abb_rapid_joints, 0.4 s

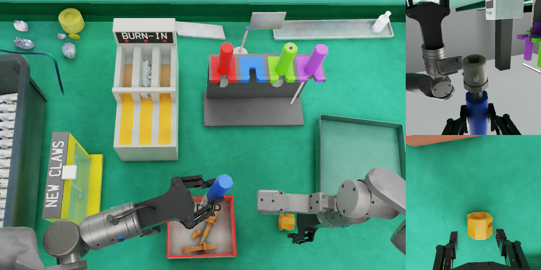R joints 6 55 -40 -116 -19 46 65, 262 -196 50, 2 21 -98, 99 -11 -1, 52. L joints -66 57 124 -112 131 40 -4, 292 -14 236, 31 -95 -3, 95 31 -1, 26. Camera 155 24 838, 38 -3 -93, -2 -100 2
T_ROB_R: MoveAbsJ [6.4,55.0,-40.0,-115.9,-19.2,45.5,64.9], vmax, fine, tool0;
T_ROB_R: g_MoveTo 51.8;
T_ROB_L: MoveAbsJ [-65.6,57.2,124.3,-111.9,130.6,40.0,-4.0], vmax, fine, tool0;
T_ROB_L: g_MoveTo 25.9;

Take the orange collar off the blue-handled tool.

T_ROB_R: MoveAbsJ [9.5,57.3,-43.5,-116.4,-15.1,46.5,62.0], vmax, fine, tool0;
T_ROB_L: MoveAbsJ [-70.7,52.8,116.4,-119.9,128.2,27.7,-23.3], vmax, fine, tool0;
T_ROB_L: g_MoveTo 0.0;
